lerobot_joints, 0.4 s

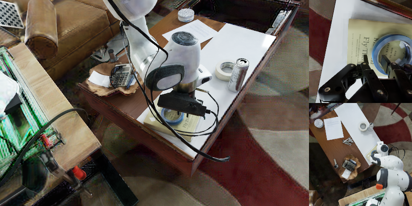R joints -37 68 4 -103 -20 172 -45, 472 -271 77, 0 0 -100, -48 88 0, 32. Camera 153 -582 725, 32 52 -79, 77 -63 -10
{"j1.pos": -36.8, "j2.pos": 68.2, "j3.pos": 4.1, "j4.pos": -103.2, "j5.pos": -20.4, "j6.pos": 171.8, "j7.pos": -45.1, "grip.pos": 37}

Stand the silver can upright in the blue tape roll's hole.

{"j1.pos": -32.6, "j2.pos": 62.3, "j3.pos": 4.2, "j4.pos": -103.5, "j5.pos": -14.9, "j6.pos": 175.1, "j7.pos": -32.2, "grip.pos": 82}
